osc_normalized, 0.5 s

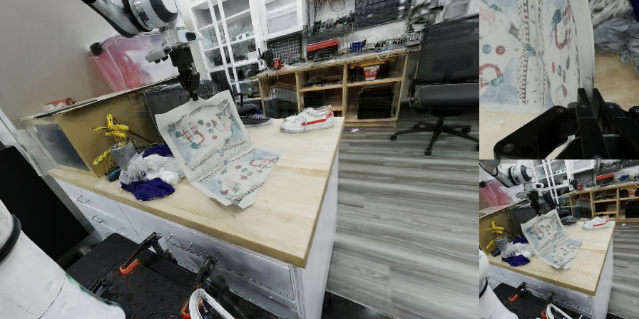R 629 183 276, 0 0 -100, 31 95 0, 9. Camera 55 -361 381, 72 51 -47, 47 -86 -21

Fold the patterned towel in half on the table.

[-0.074, -0.223, 0.055, 0.040, -0.010, 0.003, 1.00]
